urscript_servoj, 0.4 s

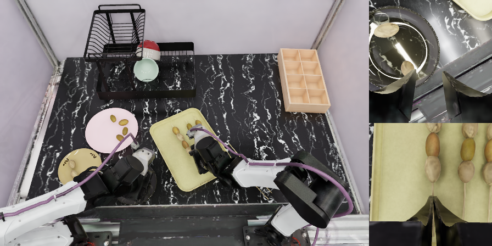R joints 44 88 31 15 9 11, 265 -75 38, 64 40 -66, 49 -87 -4, 1. L joints -55 62 32 -27 -8 -23, 151 112 78, 44 -37 -82, -52 -85 10, 38. Camera -151 -25 956, 53 -1 -85, -4 -100 -1
servoj([0.7634, 1.5332, 0.5331, 0.2662, 0.1638, 0.1985]) # right
rq_move(251) # right
servoj([-0.9612, 1.0757, 0.5653, -0.4771, -0.1410, -0.3972]) # left
rq_move(144) # left

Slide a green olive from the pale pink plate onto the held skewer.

servoj([0.7665, 1.5653, 0.5262, 0.2764, 0.2320, 0.2124]) # right
rq_move(255) # right
servoj([-0.9397, 1.0650, 0.5202, -0.5149, -0.2566, -0.4243]) # left
rq_move(141) # left
